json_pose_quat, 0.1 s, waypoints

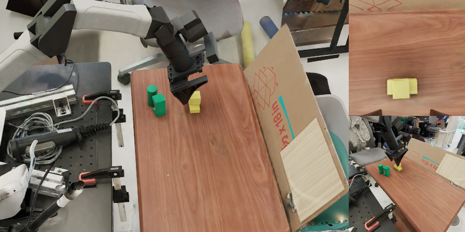R 536 132 67, 43 -1 -90, -2 -100 1, 74. Camera 452 -809 1009, 4 67 -74, 100 -6 0
{"arm": {"position": [0.536, 0.132, 0.067], "rotation": [0.006, 0.976, -0.006, 0.219], "gripper": 0.074}}

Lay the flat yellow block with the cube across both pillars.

{"arm": {"position": [0.547, 0.132, 0.068], "rotation": [0.006, 0.973, 0.005, 0.231]}}
